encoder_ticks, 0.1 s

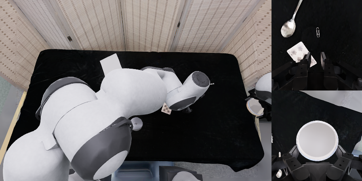R joints -15 -7 -25 -142 -5 135 -9, 358 -542 205, 0 0 -100, -95 -32 0, 81. L joints -32 34 -20 -110 18 142 -55, 398 -232 66, 0 0 -100, -79 -62 0, 23. Camera 133 -9 861, 41 2 -91, 4 -100 -1
1879,1968,1768,434,1996,3587,1944,81,1689,2436,1823,796,2249,3658,1421,23

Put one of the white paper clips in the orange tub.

1879,1968,1768,434,1996,3587,1944,42,1663,2486,1835,872,2247,3626,1392,23
